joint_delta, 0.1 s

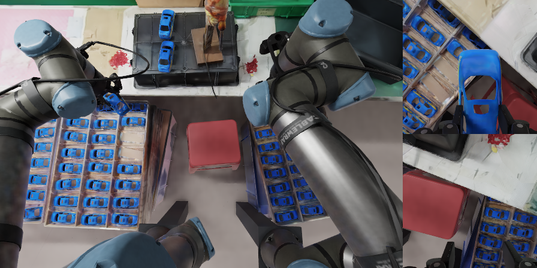R joints -69 -102 -102 -68 91 -2, 551 -157 159, 0 0 -100, 38 -93 0, 56. L joints -59 -103 -104 -65 91 -11, 531 387 131, 0 0 -100, 66 -75 0, 42. Camera 292 58 758, 18 2 -98, 1 -100 -2

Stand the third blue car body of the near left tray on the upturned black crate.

R421476505519497374508 L450446626428502569460
